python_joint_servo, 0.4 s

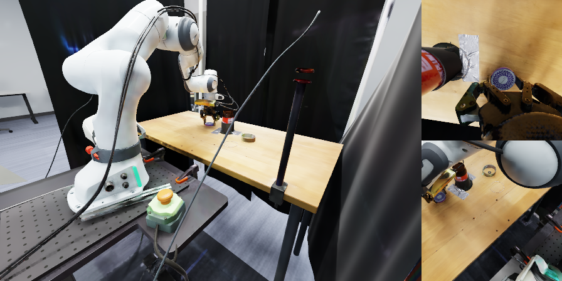R joints 19 50 4 -83 -4 133 6, 660 264 16, -3 -1 -100, -28 96 0, 67. Camera -164 -537 383, 66 64 -39, 69 -72 0
arm.servo_j([0.323, 0.870, 0.067, -1.442, -0.069, 2.314, 0.112])
arm.gripper.move(0.067)

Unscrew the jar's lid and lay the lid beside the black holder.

arm.servo_j([0.332, 0.891, 0.059, -1.433, -0.068, 2.353, 0.140])
arm.gripper.move(0.084)
